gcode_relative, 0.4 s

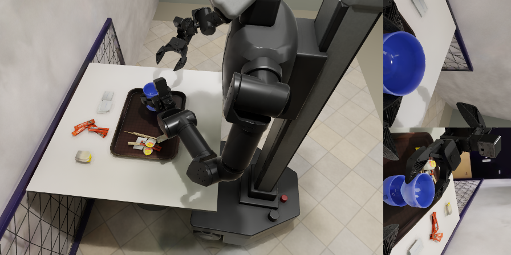R 383 -253 175, 33 88 -34, 94 -35 1, 92. L 428 -154 121, 57 -75 -34, -80 -60 1, 84. Camera 93 697 1053, 10 -58 -81, -99 -16 0

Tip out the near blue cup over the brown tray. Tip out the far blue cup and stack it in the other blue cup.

T1 G91 G1 X0.0 Y0.0 Z0.0 A0.0 B0.0 C0.0 S92.4
T2 G91 G1 X0.5 Y-0.2 Z-12.7 A0.0 B0.0 C0.0 S69.4
